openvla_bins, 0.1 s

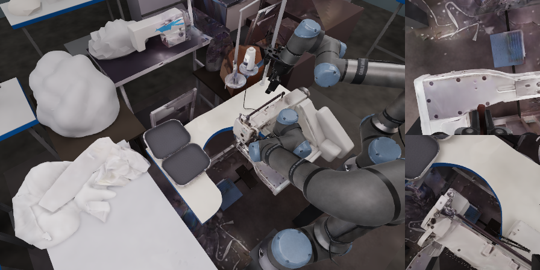R 306 -225 1083, -24 51 83, 30 -77 56, 87. L 335 109 1152, 1 58 81, -47 -72 52, 8. Camera 1201, -1 -58 -81

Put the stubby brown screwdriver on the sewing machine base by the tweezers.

128 128 128 128 128 128 254 148 125 139 128 126 125 1
